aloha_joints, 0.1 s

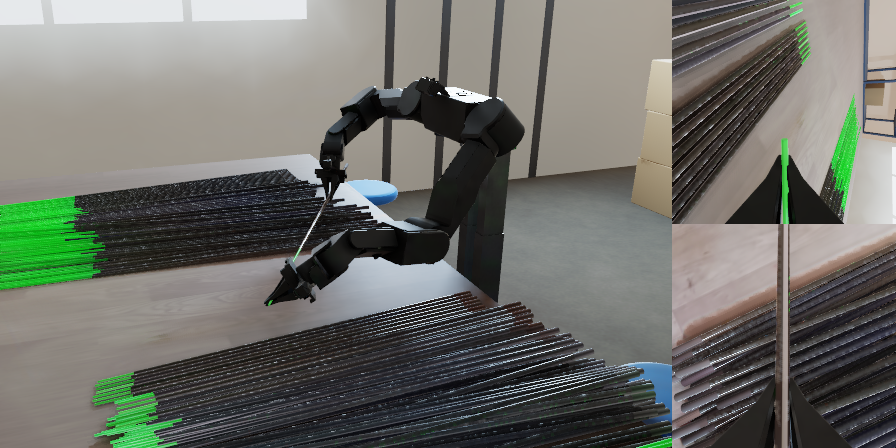R joints -24 79 49 -116 -61 25 39, 294 -285 132, 24 46 -85, 88 -47 -1, 9. L joints 45 -14 15 55 58 32 -46, 672 388 137, 82 -15 -55, 49 -29 82, 3. Camera 987 1688 805, -32 -88 -34, -94 34 0
[0.789, -0.252, 0.259, 0.962, 1.005, 0.554, -0.811, 0.03, -0.411, 1.387, 0.863, -2.028, -1.069, 0.428, 0.683, 0.09]

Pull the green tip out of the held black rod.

[0.807, -0.268, 0.263, 0.917, 1.010, 0.535, -0.804, 0.00, -0.394, 1.418, 0.866, -2.011, -1.053, 0.447, 0.655, 0.00]
